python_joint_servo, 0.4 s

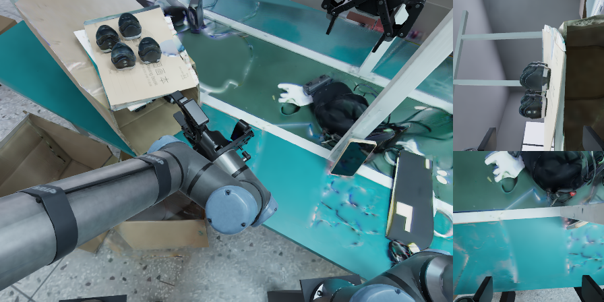R joints -71 -87 -78 -105 90 55, 476 -283 442, 0 0 -100, -59 -81 0, 88. L joints -131 -102 -120 -103 -163 -57, 458 71 295, 81 57 16, 13 10 -99, 87. Camera 75 0 768, 47 -7 -88, -8 -100 4
right.servo_j([-1.243, -1.520, -1.354, -1.841, 1.572, 0.956])
right.gripper.move(0.088)
left.servo_j([-2.285, -1.778, -2.100, -1.801, -2.849, -0.989])
left.gripper.move(0.087)

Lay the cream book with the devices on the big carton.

finish()
